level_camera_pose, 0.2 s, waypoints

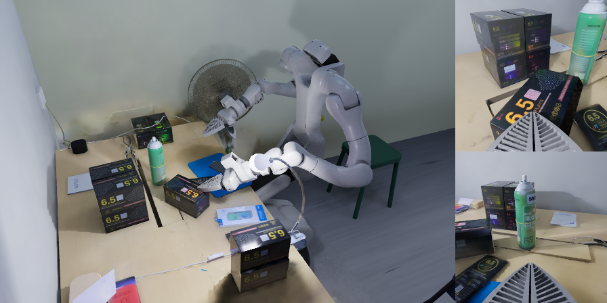R -108 908 1474, -74 37 -56, -60 -1 80, 0. L -107 948 1119, -86 50 11, 13 1 99, 0. Camera 1062, 0 56 83, 100 0 0
R473727619426537444440499580000 L473737530414550511513501599000

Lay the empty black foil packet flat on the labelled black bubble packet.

L476735534414550510512501599040
